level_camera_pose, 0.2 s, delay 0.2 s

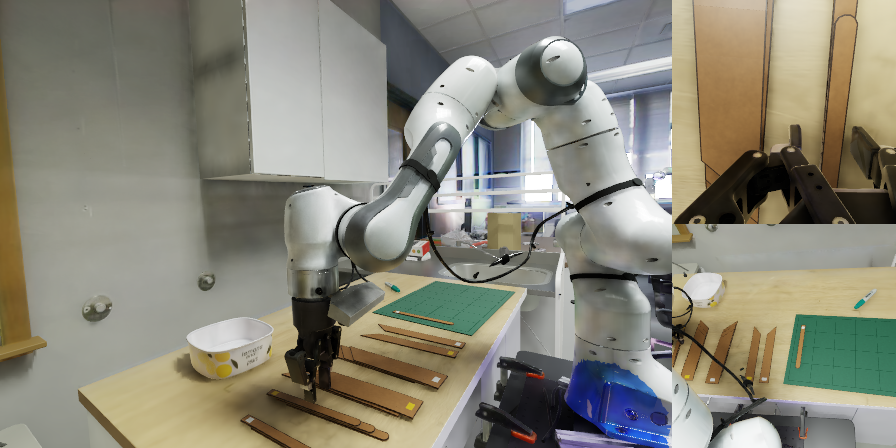R -44 324 547, 1 100 0, -51 0 -86, 39. Camera 362, 0 7 100, 100 4 0
R489581387501600500449500414039

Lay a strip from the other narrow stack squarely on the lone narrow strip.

R486585386500600500449500414039
